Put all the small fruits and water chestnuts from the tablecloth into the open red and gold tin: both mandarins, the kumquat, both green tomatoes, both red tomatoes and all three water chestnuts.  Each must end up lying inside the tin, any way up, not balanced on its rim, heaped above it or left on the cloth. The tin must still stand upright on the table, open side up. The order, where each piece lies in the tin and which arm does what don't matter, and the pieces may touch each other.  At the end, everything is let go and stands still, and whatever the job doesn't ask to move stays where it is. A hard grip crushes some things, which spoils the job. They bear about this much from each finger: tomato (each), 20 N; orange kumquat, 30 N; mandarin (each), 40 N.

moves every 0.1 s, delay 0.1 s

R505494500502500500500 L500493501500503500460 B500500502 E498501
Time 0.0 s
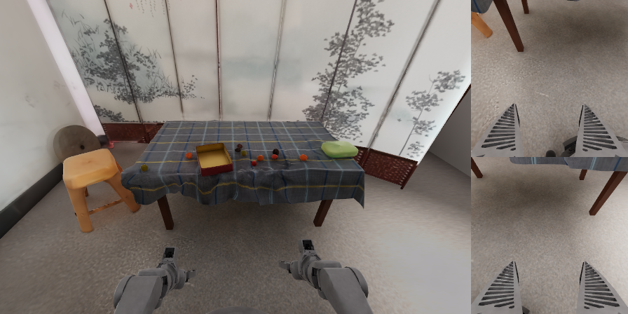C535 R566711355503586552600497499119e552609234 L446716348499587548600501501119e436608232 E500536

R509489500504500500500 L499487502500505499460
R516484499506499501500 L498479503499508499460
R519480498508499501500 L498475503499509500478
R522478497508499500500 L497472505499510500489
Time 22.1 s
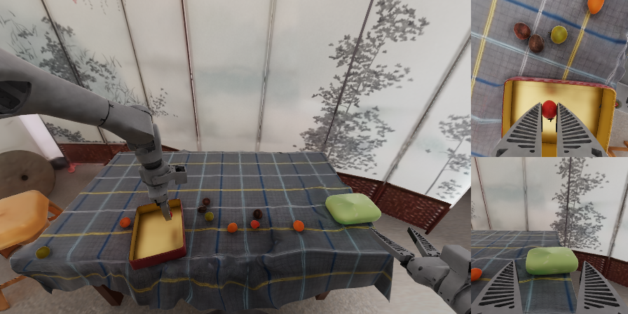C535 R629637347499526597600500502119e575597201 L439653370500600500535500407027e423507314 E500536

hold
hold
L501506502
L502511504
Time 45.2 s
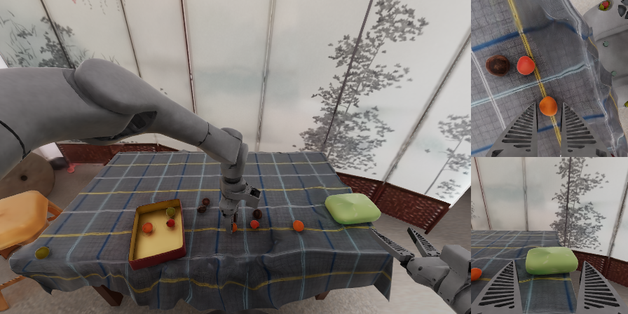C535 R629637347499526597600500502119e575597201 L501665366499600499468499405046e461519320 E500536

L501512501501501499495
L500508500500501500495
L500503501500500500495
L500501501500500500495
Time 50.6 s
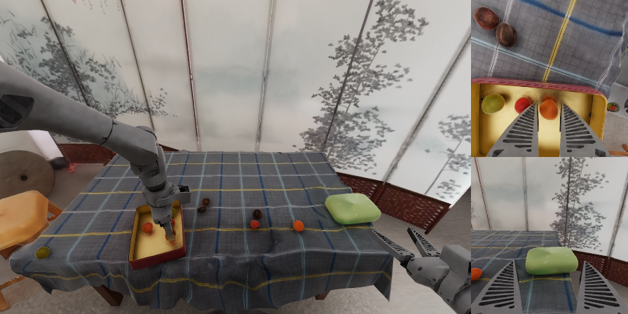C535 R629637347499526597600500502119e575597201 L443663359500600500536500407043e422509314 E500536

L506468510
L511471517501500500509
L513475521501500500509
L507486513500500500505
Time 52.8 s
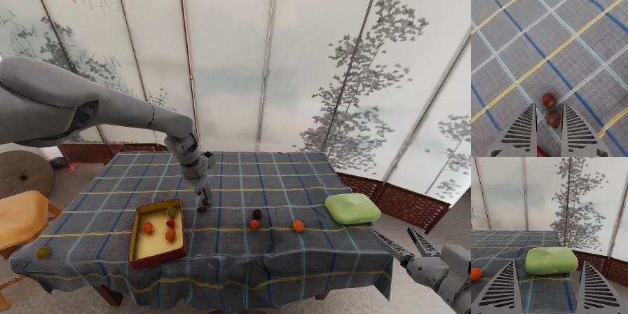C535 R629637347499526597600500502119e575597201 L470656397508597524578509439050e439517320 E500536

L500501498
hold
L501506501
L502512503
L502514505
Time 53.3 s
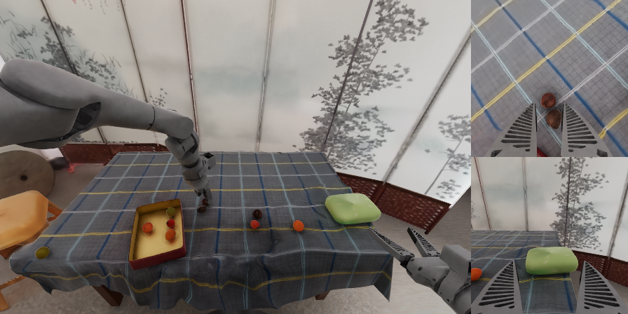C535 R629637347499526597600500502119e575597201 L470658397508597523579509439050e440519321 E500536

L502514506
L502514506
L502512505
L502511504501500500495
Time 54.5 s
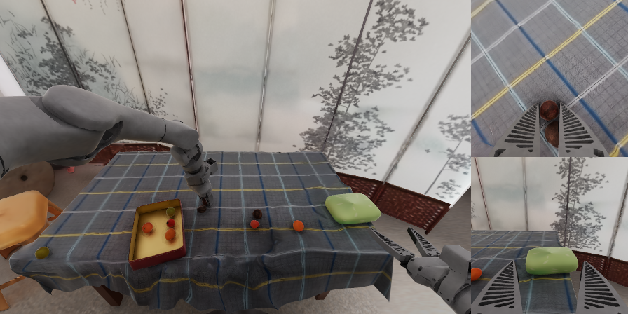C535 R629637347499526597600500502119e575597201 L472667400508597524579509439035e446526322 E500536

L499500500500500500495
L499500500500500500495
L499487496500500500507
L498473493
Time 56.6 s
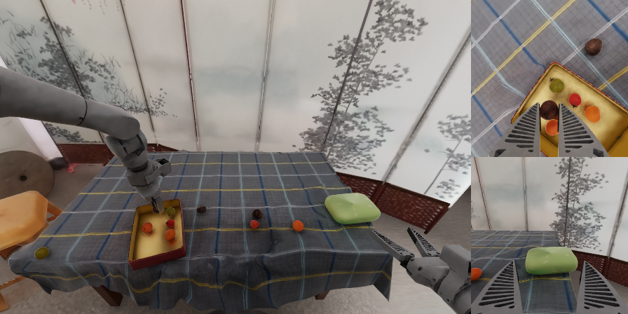C535 R629637347498526597600500502119e575597201 L425653377497599515578512439034e416507310 E500536

L502499502
L502499502
L501499502
L502499501
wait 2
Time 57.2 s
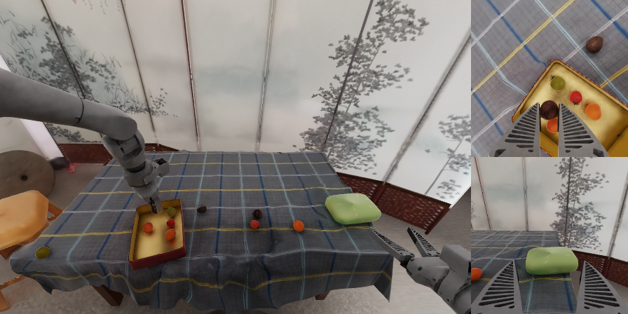C535 R629637347499526597600500502119e575597201 L426653378497599516578512439034e415507310 E500536

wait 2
L500506502
L500512503
L500515503
L500515503
L500515503
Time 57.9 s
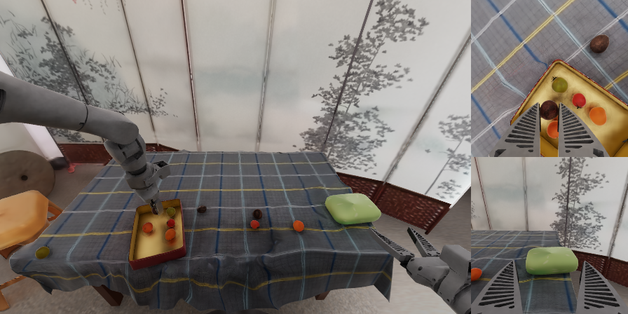C535 R629637347499526597600500502119e575597201 L425657379498599516578512439034e416510312 E500536

L500515503
L501515503
L501513502
L501512501
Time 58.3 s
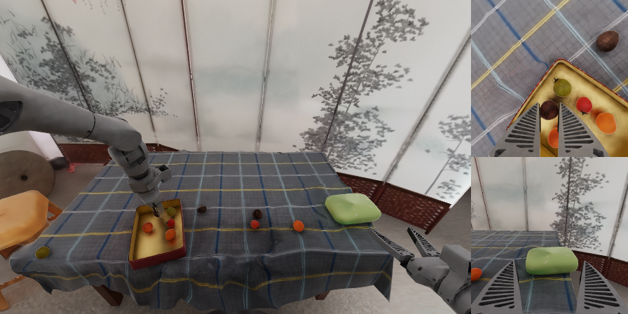C535 R629637347499526597600500502119e575597201 L425663380497599516578512439034e418514313 E500536

L501507500499501500514
L501503500499501500509
hold
hold
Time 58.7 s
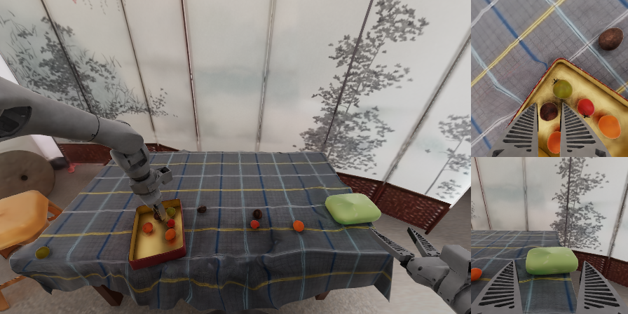C535 R629637347499526597600500502119e575597201 L425665381498599515578511438044e419516314 E500536

hold
hold
L500490498
L500480497
L506470497
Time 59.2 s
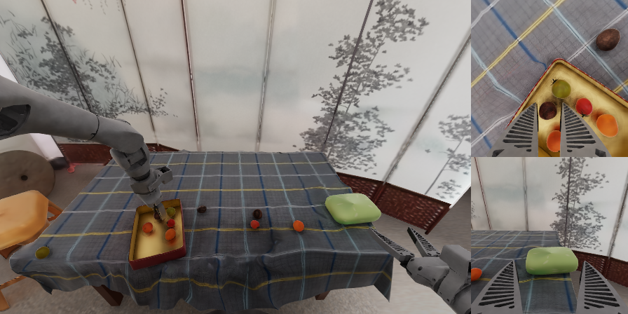C535 R629637347499526597600500502119e575597201 L426661380498599515577511438044e419513313 E500536

L512464497
L521466501501499500508
L526471505501499500508
L516484502500500501505
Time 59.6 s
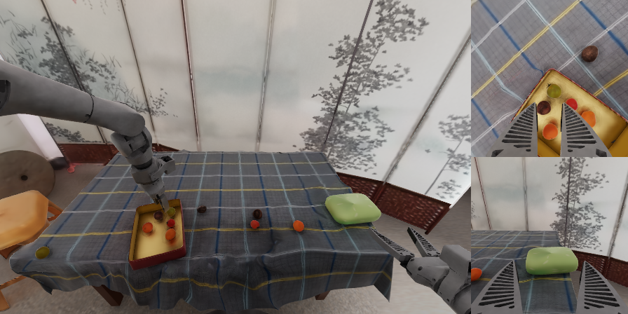C535 R629637347499526597600500502119e575597201 L434649381498599516578511439050e419506312 E500536

L504495500
hold
hold
hold
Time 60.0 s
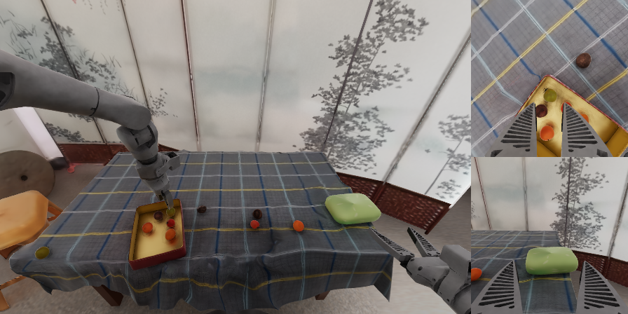C535 R629637347499526597600500502119e575597201 L435648381497599516578512439050e423506313 E500536

L529509508501505498500e512507507
L590526518504515493500e534522518
L610532514505518490500e539527519
L562522500501511494500e522517510
L516508498500503499500
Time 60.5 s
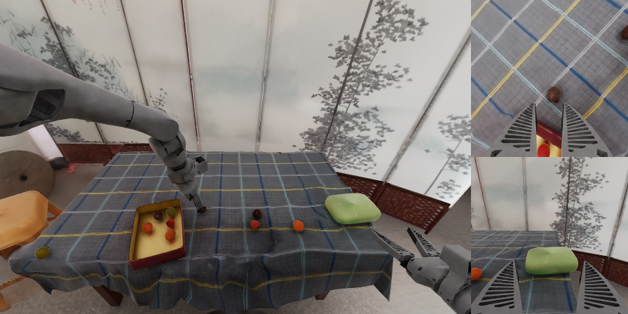C535 R630637347499526597600500501119e575597201 L466656386510598520567508426050e430511317 E500536

hold
hold
hold
hold
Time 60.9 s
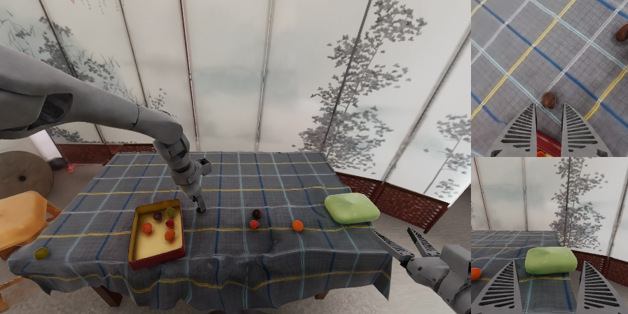C535 R629637347499526597600500502119e575597201 L466656387509597520567509426050e432513318 E500536

L502506500
L503511502
L503514505
L504514506
L504514505
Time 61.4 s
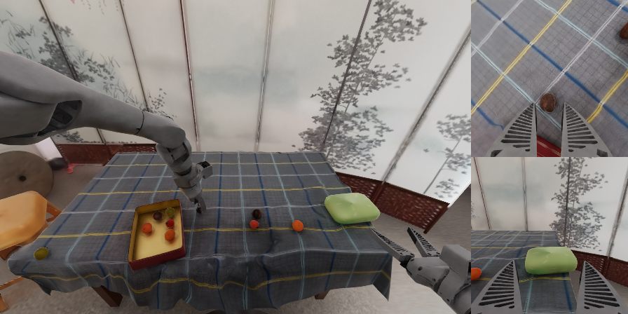C535 R629637347499526597600500502119e575597201 L466662388509598520567509426050e434516319 E500536

L503510504
L502509503500501499495
L502510504501501499495
L501507503501500500495
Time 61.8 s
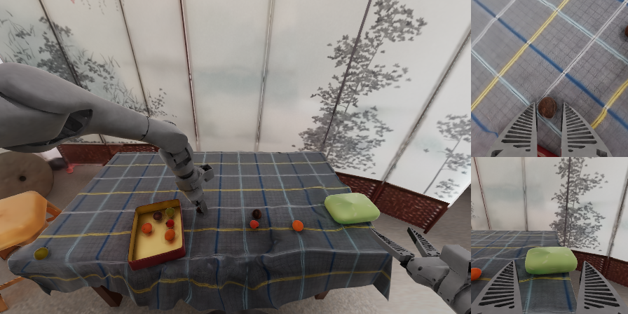C535 R629637347499526597600500502119e575597201 L468666389510598520567508426045e436519320 E500536

L499502502500500501495
L499500503500500500495
L499500501500500500495
L498500501501500500495
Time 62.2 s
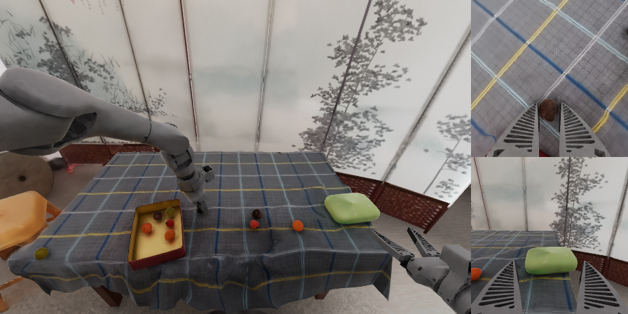C535 R629637347499526597600500502119e575597201 L468666389510598519567508426038e437521320 E500536

L498500501501500500495
L499499501500500500495
L499499501500500500495
L499500501500500500495
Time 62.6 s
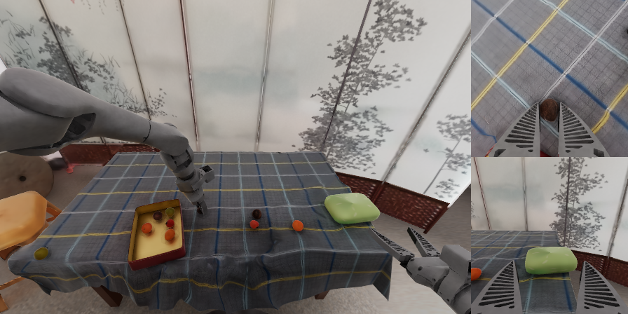C535 R629637347499526597600500502119e575597201 L468666389510597520567508426035e436520320 E500536

L498488498500500500507
L497477495
L490464488
L484457482
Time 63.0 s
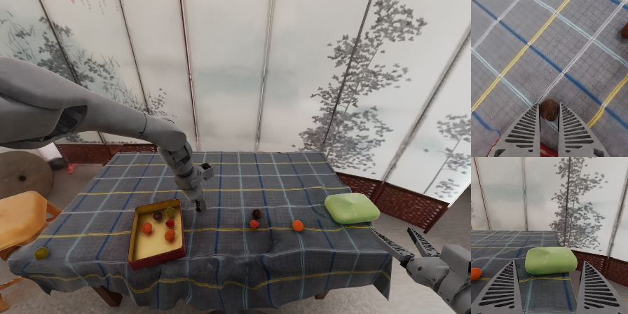C535 R629637347499526597600500502119e575597201 L466659386510598520566508425035e431514318 E500536

L477459480
L474465480
L484480489
L495491499
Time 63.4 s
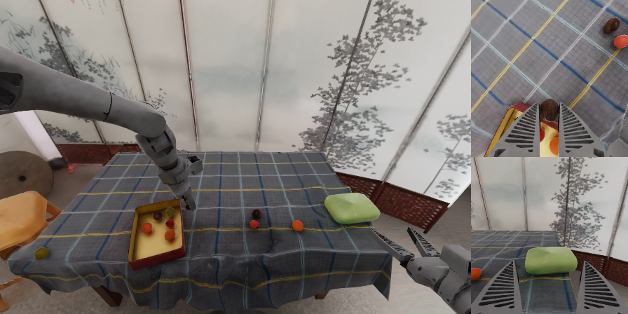C535 R629637347498526597600500502119e575597201 L458647378510598520567508426035e421504312 E500536

L499498500
hold
hold
L469508479494495504500e494499497
L418521435483486508500e482498490
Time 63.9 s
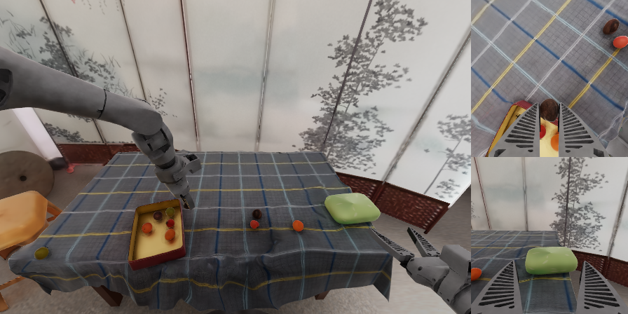C535 R630637347499526597600500502119e575597201 L454648375507598517568508427035e418503310 E500536

L412520422480484508500e478498488
L459505461490491503500e488498492
L495498493498497499500
L502498500
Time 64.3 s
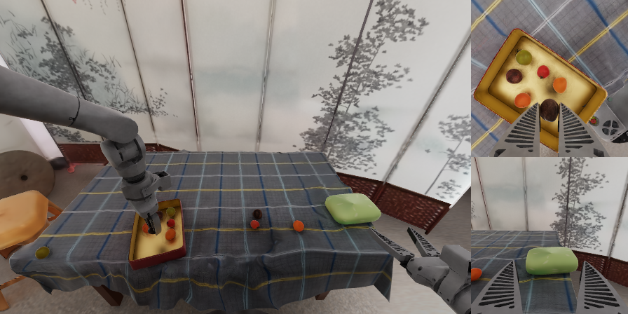C535 R629637347498526597600500502119e575597201 L432653355499600500577500437035e414503308 E500536

hold
hold
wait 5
L502506501
L504512502
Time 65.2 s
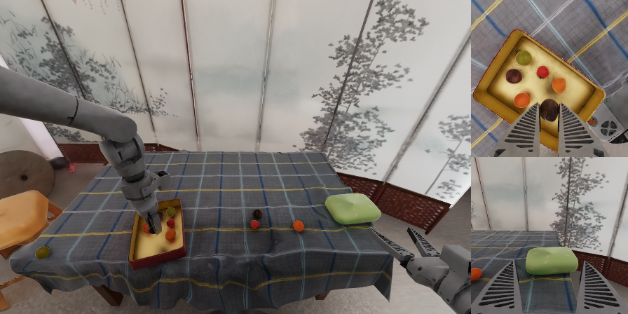C535 R629637347499526597600500502119e575597201 L432653356500600500578500437035e414503308 E500536

L505513500
L503513500
L501514500
L500515500
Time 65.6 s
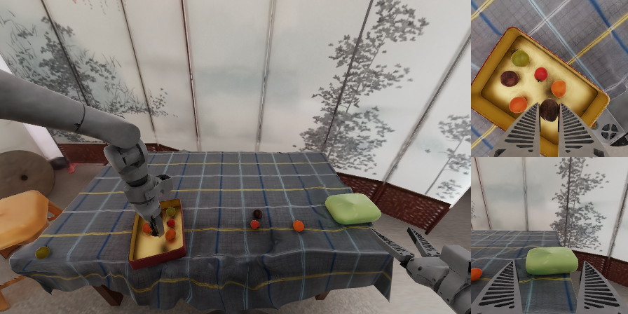C535 R629637347499526597600500502119e575597201 L433659355501600500578499438035e415506310 E500536

L500516501
L500512501
L500510501
L500510501
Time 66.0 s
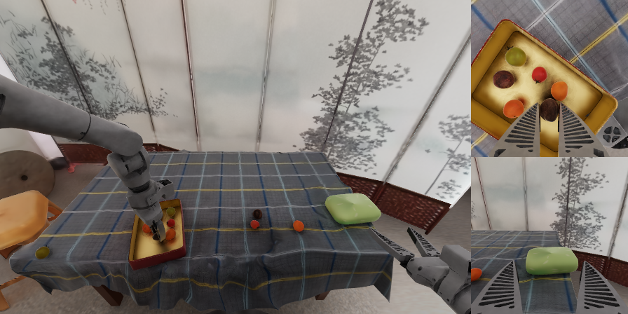C535 R629637347499526597600500502119e575597201 L433663355501600500578499438035e416510311 E500536

L499506501500501501514
L499502501500501501509
hold
hold
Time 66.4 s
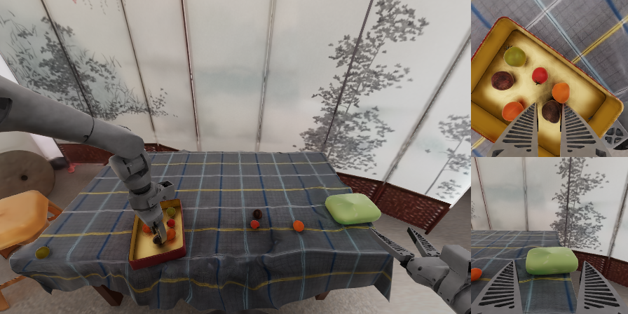C535 R629637347499526597600500502119e575597201 L433665356500600500578500438045e417511312 E500536

hold
hold
L500492500
L500484499
L506475501
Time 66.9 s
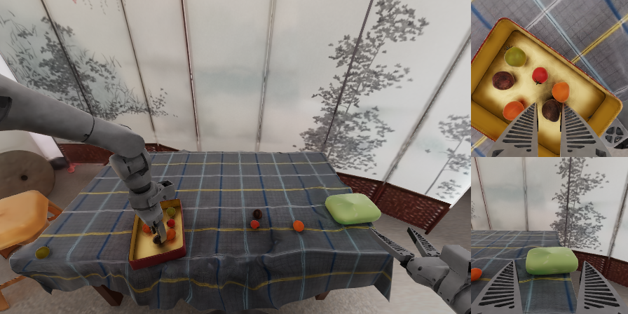C535 R629637347499526597600500502119e575597201 L433662356500600500578500437045e417509311 E500536

L512470502
L518472504501500500504
L522476504
L514487501
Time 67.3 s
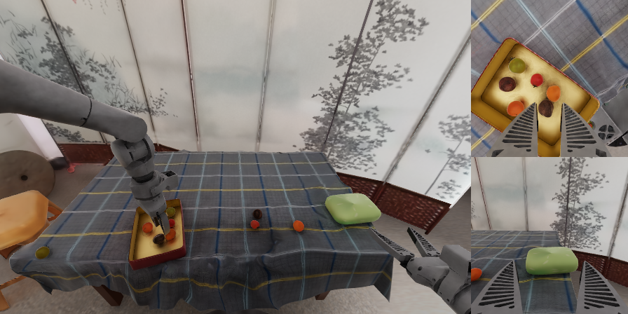C535 R629637347499526597600500502119e575597201 L440652357500600500578500437047e418503310 E500536

L504496500
hold
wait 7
L505500506501500500500e505501502
L523502522504499501500e519505510
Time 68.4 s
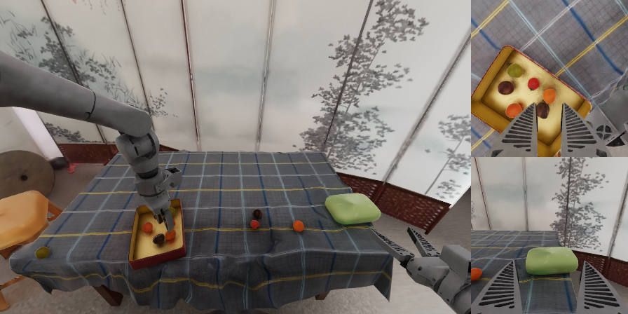C535 R629637347499526597600500502119e575597201 L442651358500600500578500437047e422503312 E500536

L551504541508498501500e537512518
L580509546509497500500e553520522
L604513537508496498500e564528521
L620516518506495496500e569533515
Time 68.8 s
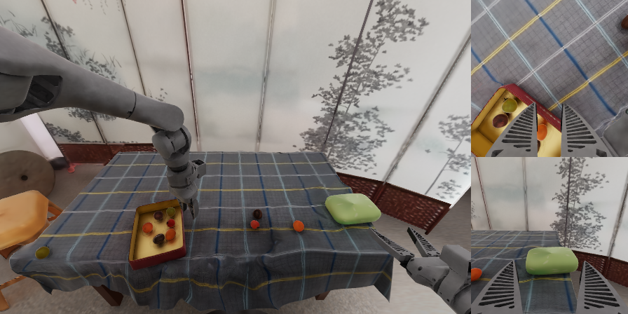C535 R629637347499526597600500502119e575597201 L471652376500599512581507442047e438509318 E500536

L625517496502494495500e567535508
L615515478499494494500e561533501
L591513470497495495500e548526496
L557507478498497497500e530517496
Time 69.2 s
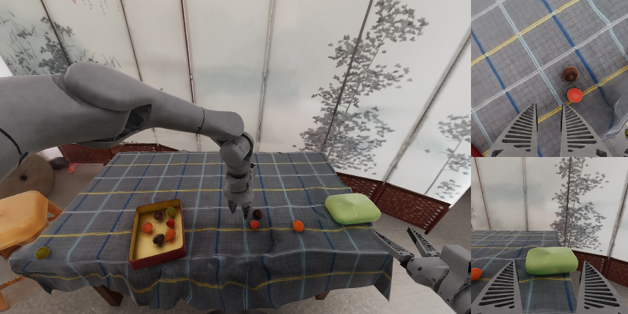C535 R629637347499526597600500502119e575597201 L516656371506599513587501450047e460519321 E500536

L524505490e513509498
L506502499
L501500502
L501500502
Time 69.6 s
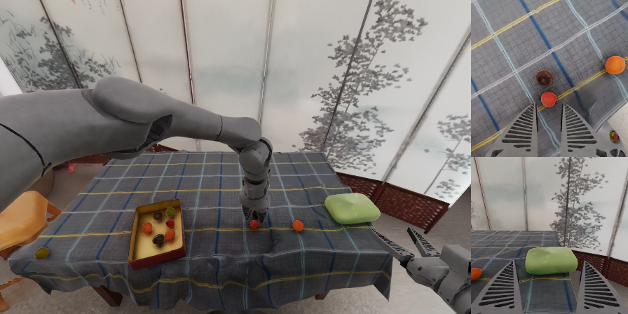C535 R629637347499526597600500502119e575597201 L522657369507599512587500451047e465522320 E500536

L502500502
L501500502
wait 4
L501502503
L503504506
L502509503
L501514499
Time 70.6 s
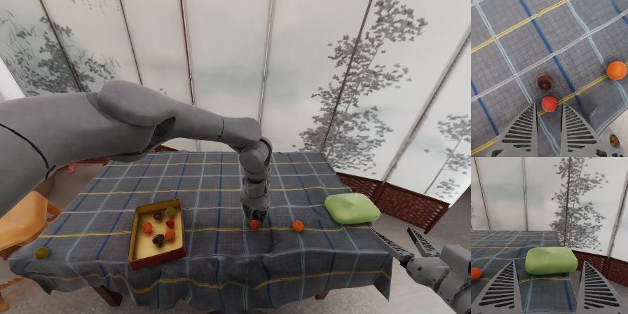C535 R629637347499526597600500502119e575597201 L523659371507599513588500452047e467524320 E500536

L500516498
L501516499
L500512498
L500511497499500501495
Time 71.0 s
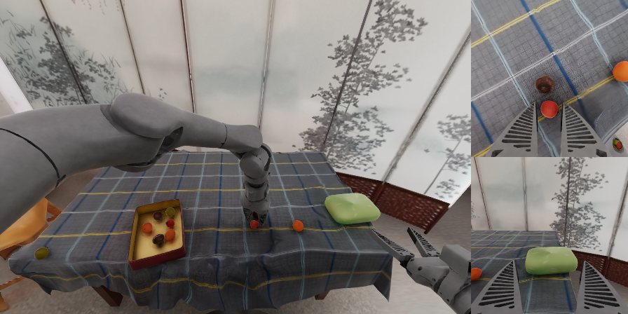C535 R629637347499526597600500502119e575597201 L524664372507599513588500452047e470528319 E500536

L500512499499500501495
L500508498500501500495
L500503497500501500495
L499500499500501500495
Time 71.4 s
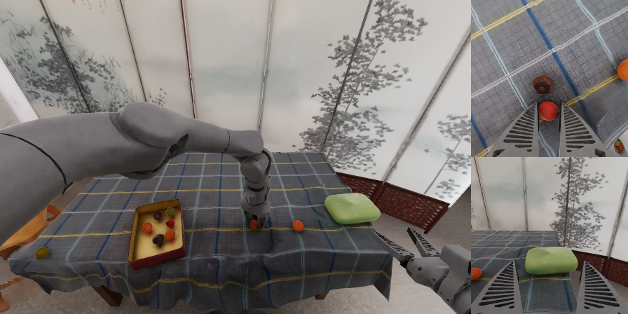C535 R629637347499526597600500502119e575597201 L524667371507599512588499452039e472531318 E500536

L498500501500500501495
L498500501500500501495
L499500498500501501495
L499500498500501500495
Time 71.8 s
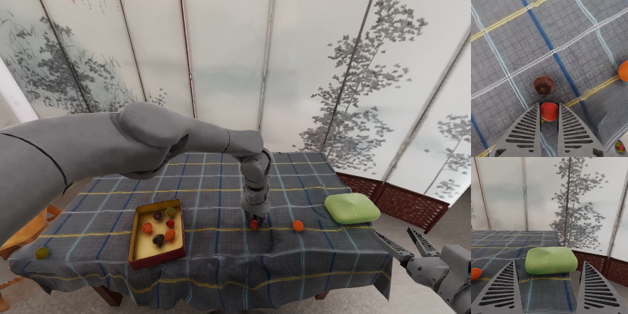C535 R629637347499526597600500502119e575597201 L524667372507599512588500452032e472531318 E500536

L499500499500500500495
L499500502500500500495
L499489501500500500508
L499480497
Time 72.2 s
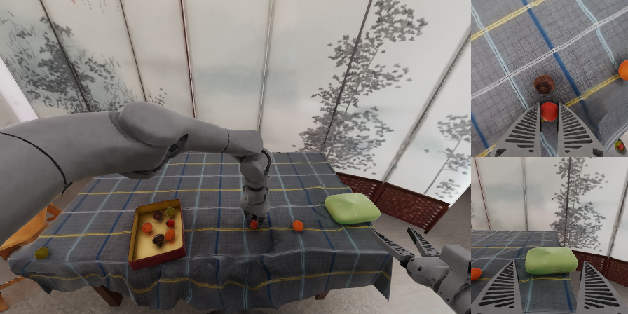C535 R629637347499526597600500502119e575597201 L524666371507599512587500451032e470528319 E500536

L491468496
L483462495
L475464498
L471469500
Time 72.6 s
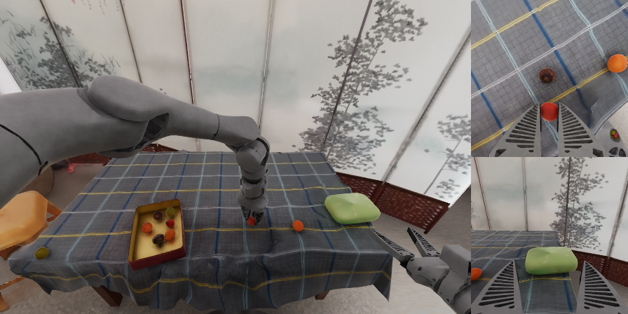C535 R629637347499526597600500502119e575597201 L518654368506599511587500451032e461520320 E500536

L482481501
L494492503
L500498501
hold
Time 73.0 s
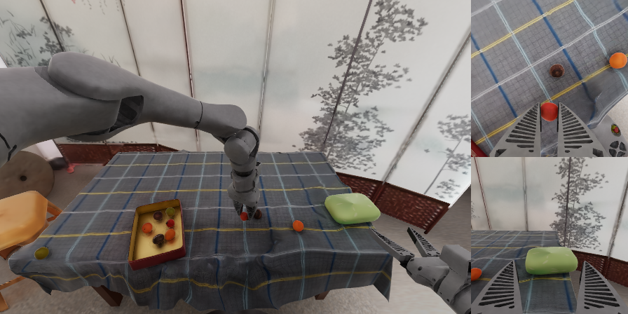C535 R629637347499526597600500502119e575597201 L513649368507599512587500451032e453514321 E500536

hold
L489499502500499501500e494497500
L457501506501499503500e479490499
L417503506500498506500e460482497
L392500500499497506500e445476492
L385498483497496505500e436474484
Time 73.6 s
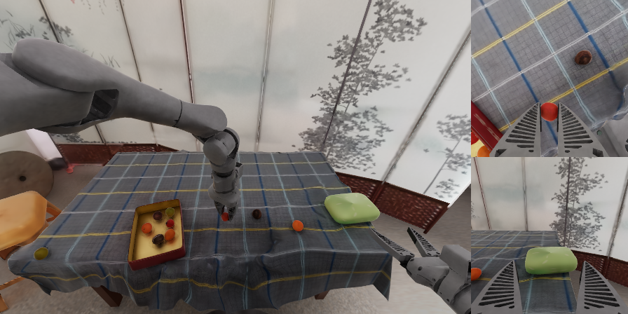C535 R629637347499526597600500502119e575597201 L483652368499599511588506453032e440509318 E500536

L397496465494495501500e434476478
L422497454493494498500e440481474
L448497454494495497500e452486475
L475497468496497496500e470492482
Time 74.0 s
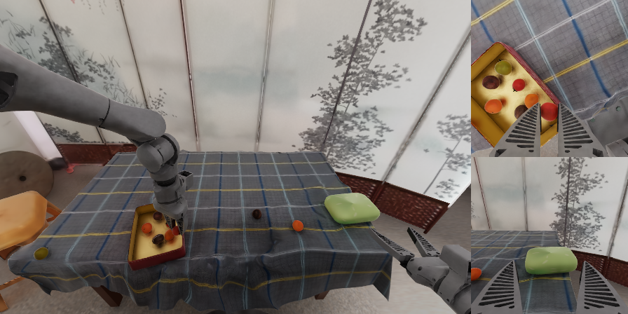C535 R629637347498526597600500502119e575597201 L448653349498600501591503459032e420503311 E500536

L493497488499499497500e487496491
L499498499
hold
hold
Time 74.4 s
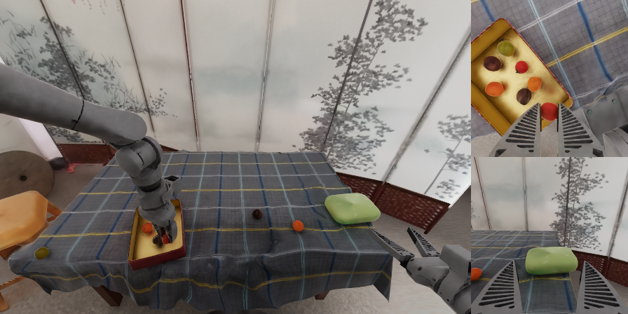C535 R629637347499526597600500502119e575597201 L447652346500600500591500459032e415501308 E500536

hold
L500506501
L501512500
L501515499
L501516500
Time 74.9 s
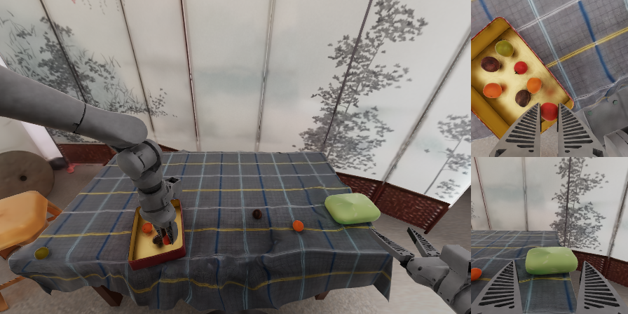C535 R629637347499526597600500502119e575597201 L447655346500600500591500459032e415503309 E500536

L501516501
L501516500
L501515500
L502515500
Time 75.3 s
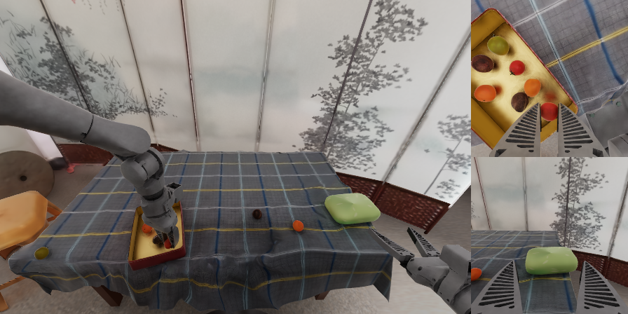C535 R629637347499526597600500502119e575597201 L447661346500600500591500459032e416507310 E500536

L502510500
L501508500
L501509501
L501506500500500500514
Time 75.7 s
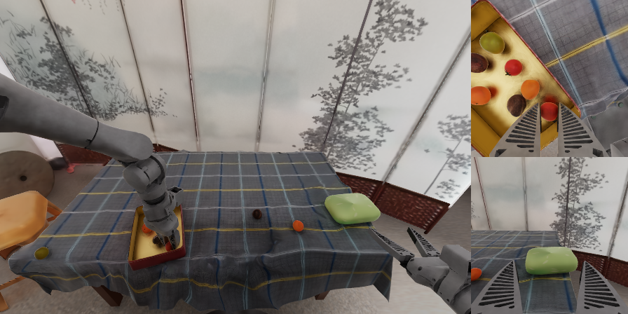C535 R629637347499526597600500502119e575597201 L447665346500600500591500459032e417509312 E500536

L501502500500500500509
hold
hold
hold
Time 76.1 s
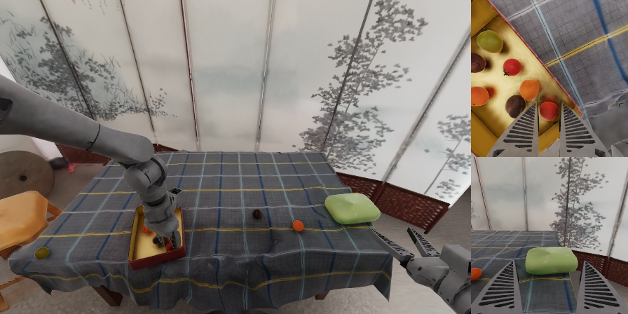C535 R629637347499526597600500502119e575597201 L447666346500600500591500459041e417509312 E500536

hold
L500492500
L500483500
L503473500
L505468502
L510470505500500500515
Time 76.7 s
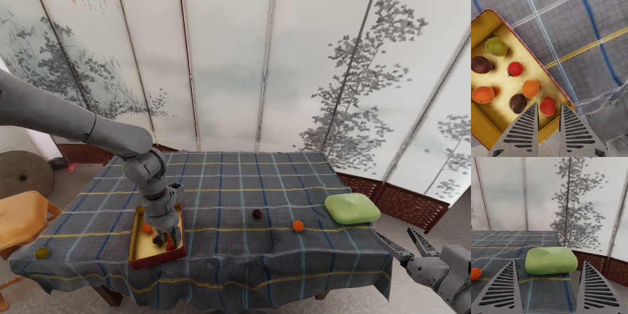C535 R629637347499526597600500502119e575597201 L449657347501600500592500460041e417505310 E500536

L512475505500501501515
L507487502500501501509
L501495500
L498499498
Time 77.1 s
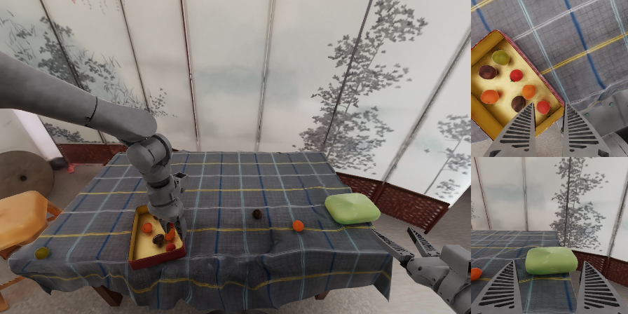C535 R629637347499526597600500502119e575597201 L452651349500600501591500459056e420501310 E500536

L499499498
L499499498
L499499498
L499500498
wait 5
L510503512503501500500e507503504
L542510541510504499500e525512515
L589517569519507497500e547525525
L631520569523507492500e563537527
